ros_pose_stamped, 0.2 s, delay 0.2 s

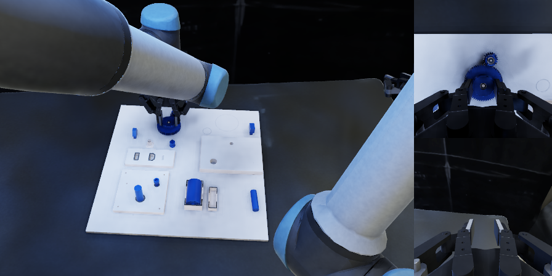R 512 -493 172, 89 -6 -45, -2 -99 10, 30. L 565 49 40, 0 0 -100, -15 -99 0, 31. Camera -101 42 717, 65 -9 -75, -12 -99 2
right_pose: {position: {x: 0.5116, y: -0.4930, z: 0.1724}, orientation: {x: 0.850, y: 0.018, z: 0.524, w: 0.048}}
right_gripper: {position: 0.0300}
left_pose: {position: {x: 0.5647, y: 0.0490, z: 0.0395}, orientation: {x: 0.997, y: -0.076, z: -0.002, w: 0.000}}
left_gripper: {position: 0.0307}

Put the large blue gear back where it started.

right_pose: {position: {x: 0.5114, y: -0.4932, z: 0.1724}, orientation: {x: 0.850, y: 0.018, z: 0.525, w: 0.049}}
right_gripper: {position: 0.0302}
left_pose: {position: {x: 0.5654, y: 0.0488, z: 0.0688}, orientation: {x: 0.997, y: -0.075, z: -0.001, w: 0.001}}
left_gripper: {position: 0.0003}
